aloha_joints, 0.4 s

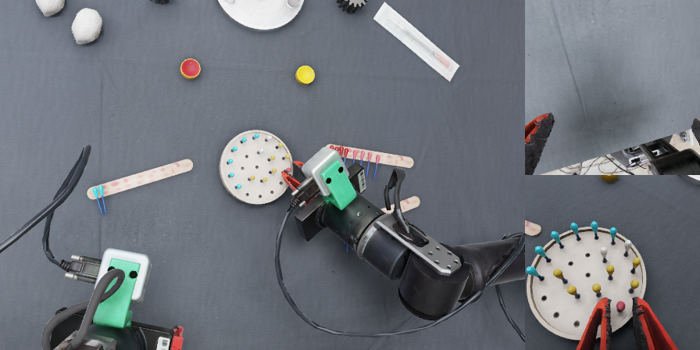R joints -4 148 -52 -90 -69 64, 366 -22 41, 60 48 -64, 62 -78 0, 13. L joints -14 125 -19 38 86 -91, 198 193 122, 11 -23 -97, -23 -95 20, 99. Camera 300 191 719, 9 -24 -97, -3 -97 24
[-0.245, 2.174, -0.324, 0.660, 1.508, -1.596, 1.00, -0.076, 2.586, -0.909, -1.579, -1.205, 1.116, 0.13]

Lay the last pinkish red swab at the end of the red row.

[-0.245, 2.174, -0.324, 0.660, 1.508, -1.596, 1.00, -0.069, 2.583, -0.906, -1.571, -1.204, 1.117, 0.00]
